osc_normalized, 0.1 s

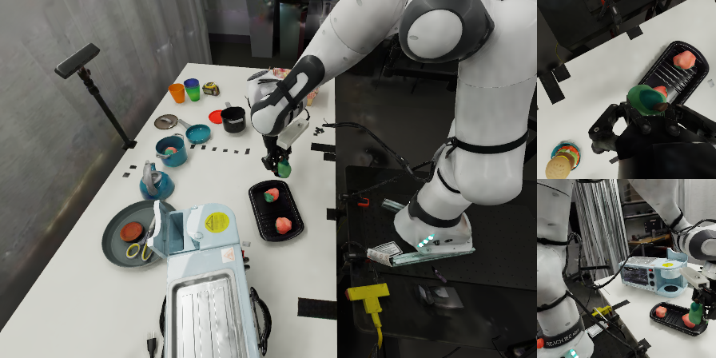R 442 -167 103, -26 16 -95, 48 88 2, 55. Camera 411 467 823, 8 -63 -78, -99 -13 0

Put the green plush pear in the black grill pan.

[0.009, 0.084, -0.004, -0.004, 0.002, -0.038, 0.66]
